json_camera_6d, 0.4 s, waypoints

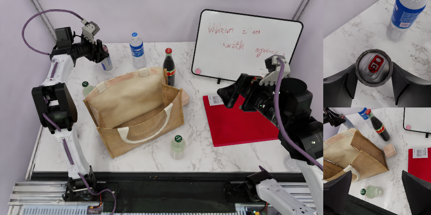R 210 -49 702, -39 -58 71, 88 0 48, 85. L -264 -252 1071, 60 -38 70, 76 55 -35, 53. Camera 970, -4 -48 -87
{"right": {"position": [0.210, -0.049, 0.702], "rotation": [0.274, -0.813, -0.514, 0.880, -0.005, 0.475], "gripper": 0.085}, "left": {"position": [-0.264, -0.252, 1.071], "rotation": [0.247, -0.744, -0.621, 0.758, 0.547, -0.355], "gripper": 0.053}}

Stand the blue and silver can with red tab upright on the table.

{"right": {"position": [0.210, -0.049, 0.702], "rotation": [0.274, -0.812, -0.515, 0.880, -0.005, 0.475], "gripper": 0.085}, "left": {"position": [-0.377, -0.280, 1.104], "rotation": [0.095, -0.806, -0.585, 0.951, 0.246, -0.185], "gripper": 0.012}}
